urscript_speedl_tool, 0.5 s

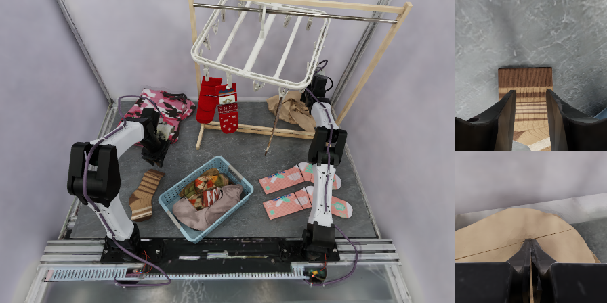R 401 803 910, 11 42 90, 99 0 -12, 0. L -265 828 519, 8 98 20, 94 -1 -34, 30. Camera 891, 2 82 57, 100 -2 0

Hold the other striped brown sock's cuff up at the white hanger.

speedl(in_tool([-0.023, 0.001, 0.004, 0.00, 0.02, 0.00]), a=5) # right
rq_move(255) # right
speedl(in_tool([0.000, 0.000, 0.000, 0.00, 0.00, 0.00]), a=5) # left
rq_move(166) # left
